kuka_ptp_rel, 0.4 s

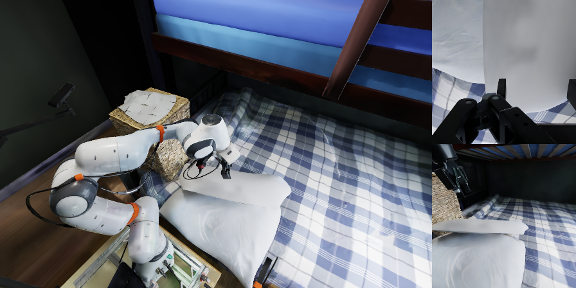R joints -47 -39 24 -140 11 118 34, 401 -154 476, 18 -16 -97, 90 43 9, 65. Camera -107 -417 1258, 58 38 -72, 56 -83 0

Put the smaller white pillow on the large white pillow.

PTP_REL {A1 2.74, A2 -1.67, A3 -9.63, A4 -7.33, A5 5.95, A6 6.71, A7 -8.08}
GRIP(64.3)
